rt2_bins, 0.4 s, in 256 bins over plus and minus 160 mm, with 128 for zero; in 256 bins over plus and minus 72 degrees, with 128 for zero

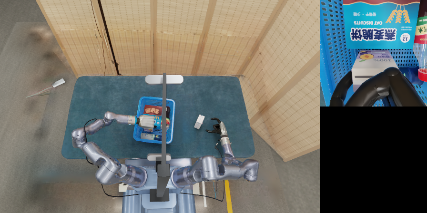R 389 -358 77, 46 89 0, 89 -46 0, 91, tips -41 75 128, -49 150 129, -45 78 79, -57 79 65, -69 78 49. L 364 78 114, 0 0 -100, -10 -100 0, 62, tips 17 85 126, 34 136 138, 36 77 86, 48 79 70, 62 79 57. Camera -173 14 1372, 48 -1 -88, 1 -100 2

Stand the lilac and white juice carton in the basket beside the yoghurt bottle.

0 128 128 128 128 128 128 10 128 128 128 128 128 128 128 128 128 128 128 128 128 128 128 126 126 106 127 127 126 214 128 128 128 128 128 128 128 128 128 128 128 128 128 128 128
